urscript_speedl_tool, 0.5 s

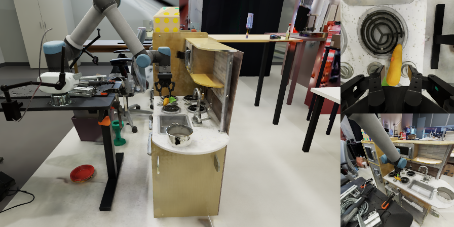R -33 466 1380, 1 100 0, -100 1 -3, 46. Camera 612, 0 40 92, 100 0 0

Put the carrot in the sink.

speedl(in_tool([0.001, 0.001, 0.070, 0.00, 0.00, 0.00]), a=5)
rq_move(237)
